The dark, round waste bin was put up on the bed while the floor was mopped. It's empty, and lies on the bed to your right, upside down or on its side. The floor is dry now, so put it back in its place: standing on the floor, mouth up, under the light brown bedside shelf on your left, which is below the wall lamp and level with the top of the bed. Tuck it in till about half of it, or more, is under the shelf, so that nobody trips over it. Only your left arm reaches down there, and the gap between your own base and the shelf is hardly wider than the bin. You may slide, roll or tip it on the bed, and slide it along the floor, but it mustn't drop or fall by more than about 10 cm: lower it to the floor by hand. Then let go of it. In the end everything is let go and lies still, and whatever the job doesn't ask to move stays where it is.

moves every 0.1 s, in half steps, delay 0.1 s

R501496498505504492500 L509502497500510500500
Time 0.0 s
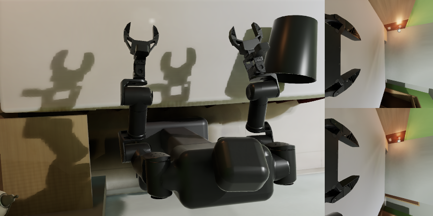C600 R643830327479527594598503521094e663827186 L532828324509525597600500491095e526827181

R502490494513508484500 L519504493502520501500
R497486486520510473500e536496474 L527508484503530499500
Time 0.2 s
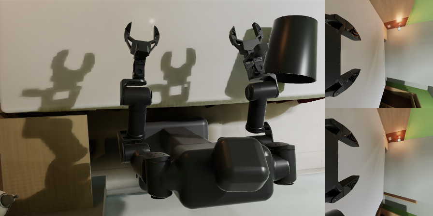C600 R644829327484524596598496517094e664826185 L534827324516523596599500483095e524827181

R496482481526514467500e550492475 L536514478501538498500e421480489
R488478468533514464500 L536516471500544500500e413474493
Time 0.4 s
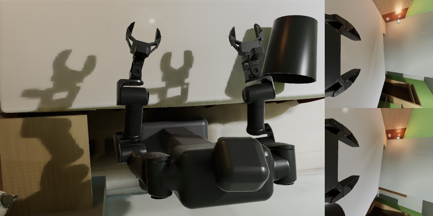C600 R644826326491517598598486512094e666826183 L538828322526522594596499473095e519826180

R482474455538514465500 L544516466501550503500
R483470439541514477500 L546512463500550500500
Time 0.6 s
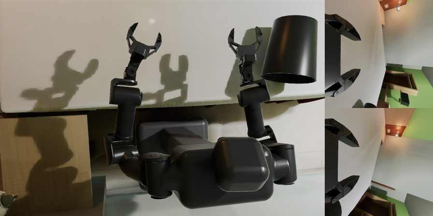C600 R643821321500500600595469500094e669826178 L544829318547522586588500452095e510823180

R483466427546514485500e531490468 L544508462500550500500
R490468417546512499500e535488473 L541500463502548501500
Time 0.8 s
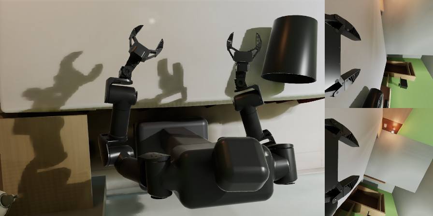C600 R643817316505486599593466491094e670825175 L548830314558522578580499440095e506821180

R493464412546506511500 L539500463502546501500
R507466413539502528500 L531500468503540499500
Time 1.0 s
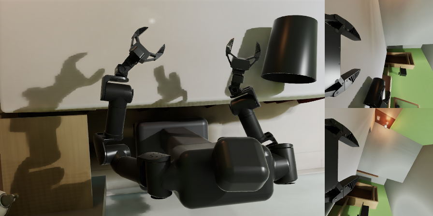C600 R642812307509468594593470481094e673824173 L552831310571521567568499427095e502819183

R516466417535498538500 L525500473501534498500
R526468431527496546500e509496494 L518498480500522500500
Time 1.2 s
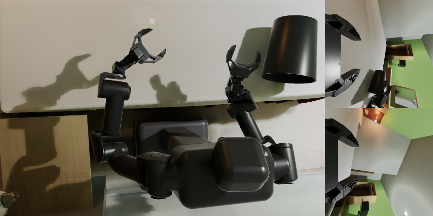C600 R644806295515453587597488477094e673824170 L556831305582521553555499416095e500817186

R533474443521494552500e513496499 L513496487502514501500
R534472455520494554500 L507496493502508501500
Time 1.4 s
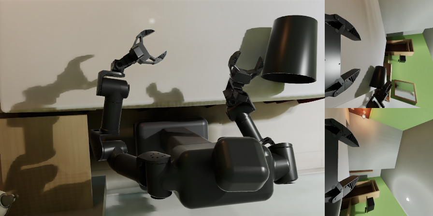C600 R647804291521451584597504478094e674824169 L557831304584521550551500414095e499816187

R539478466514494555500
R540482479510494557500 L499496502
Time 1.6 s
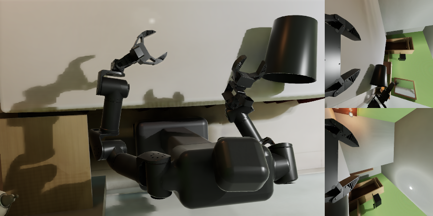C600 R652800286532451581594530482094e673824169 L558831303585521549550500413095e499816187

R539480485508494558500e504500508
R536482493505494558500e508500513
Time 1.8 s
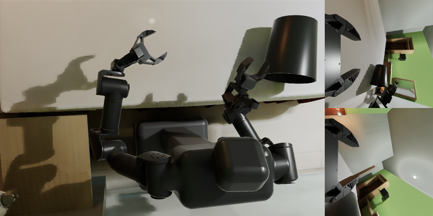C600 R656800284538456581588545483094e673824169 L558831303585521549550500413095e499816187

R533480500505494558500
R531484508500494558500
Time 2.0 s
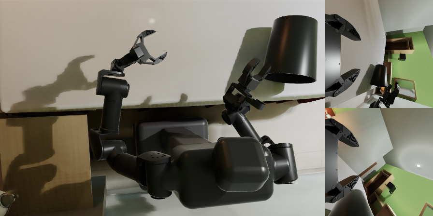C600 R660798284545464581576563486094e674824170 L558831304585521549550500413095e499816187

R529486514498494558500
R521486519493494558500
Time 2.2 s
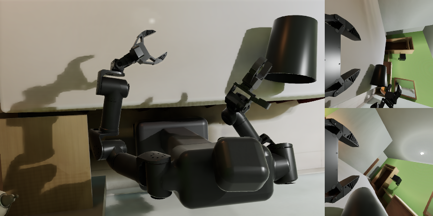C600 R664798285551475583561578486094e673824171 L558831304585521548550500413095e499816187

R515484522491492557500e510500533
R507480522490490556500e514500538
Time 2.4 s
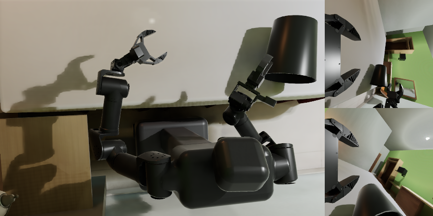C600 R666798288553490584543589484094e673824173 L558831304585521548550500413095e499816187

R503476521488488554500
R497472512486488551500
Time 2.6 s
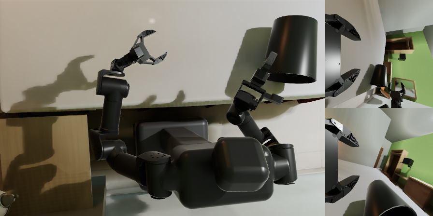C600 R667797291548510587520596478094e674824177 L558831304585521548549500413095e499816187

R493468507484488547500
R489470502485488541500
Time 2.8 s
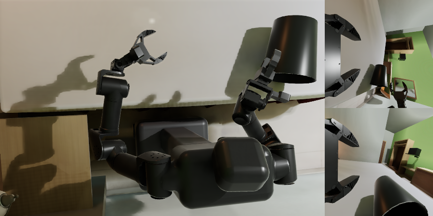C600 R666796291543521588508596473094e674824180 L558831304585521548549500413095e499816187

R491468499491490532500
R492478497493492522500
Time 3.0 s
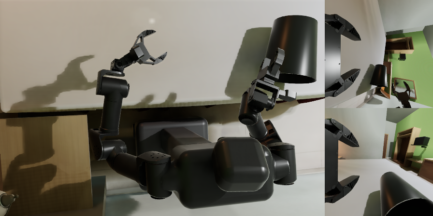C600 R665793291536531588496595468094e674824184 L558831304585521548549500413095e499816187

R494482498495494516500
R497490498497498508500e482504505
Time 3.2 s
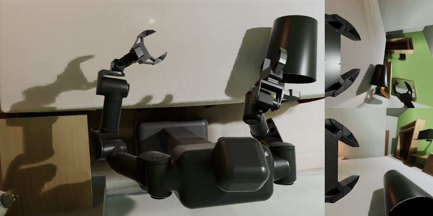C600 R664792291531536588490593465094e673824186 L558831304585521548549500413095e499816187

R500492500e483504496
hold
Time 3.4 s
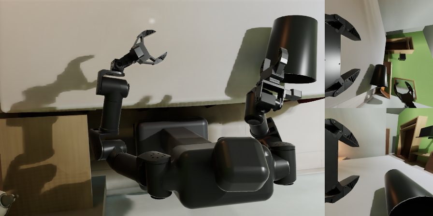C600 R663791291530537588489593464094e672825187 L558831304585521548549500413095e499816187

hold
hold
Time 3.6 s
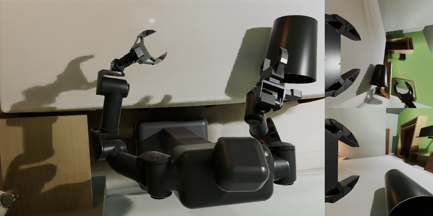C600 R663791291530538588488593464094e672825187 L558831304585521548549500413095e499816187

R509510501497494498500
R516522501492488495500
R528536494484482487493
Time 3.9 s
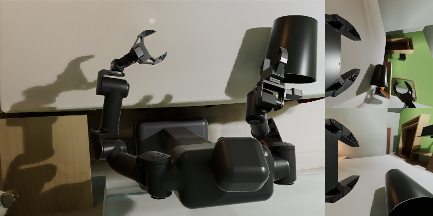C600 R664792291527539588490592462094e675824185 L558831304585521548549500413095e499816187

R532546492479478484493e584466452
R537552484477472480488e597450439
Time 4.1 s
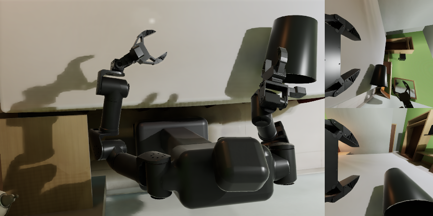C600 R666797291522544587498590456092e683821182 L558831304585521548549500413095e499816187

R539558478474468478491
R540564469474466474487
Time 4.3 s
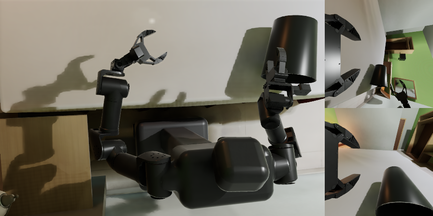C600 R669803289515550585509585448086e693815175 L558831304585521548549500413095e499816187

R536568464477464470490
R531576453478462469486
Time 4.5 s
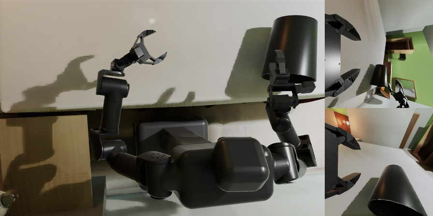C600 R673812286507558581528577443077e706802166 L558831304585521548549500413095e499816187

R530580448479460470490
R534586441484458470488
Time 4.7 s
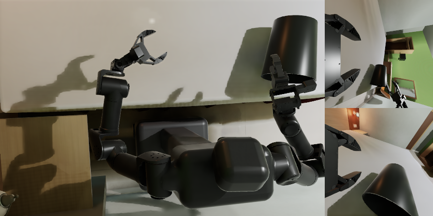C600 R674817282502561579541572443071e711794160 L558831304585521548549500413095e499816187

R539584437487456472492e509420420
R547580435489458476495e500432431
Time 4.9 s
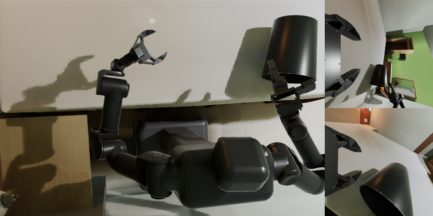C600 R676827275493566575561562451063e714783150 L558831304585521548549500413095e499816187

R555572438494460477500
R555556445494466480500
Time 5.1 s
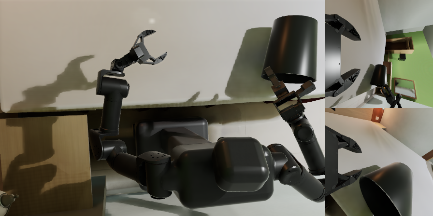C600 R681834269487567573573556462062e714777145 L558831304585521548549500413095e499816187

R550544454495472485500
R540528471498482489500
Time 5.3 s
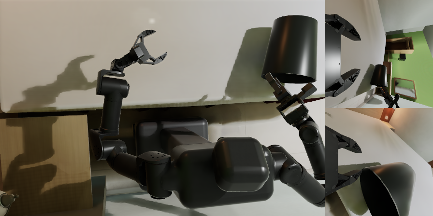C600 R684838265483569571578553468062e714773143 L558831304585521548549500413095e499816187

R531520478497488493500
R515508488498494496500
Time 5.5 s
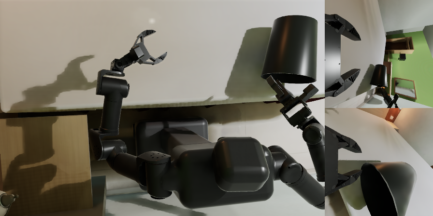C600 R687840262481570569582550472062e714771141 L558831304585521548549500413095e499816187

R509504497
hold
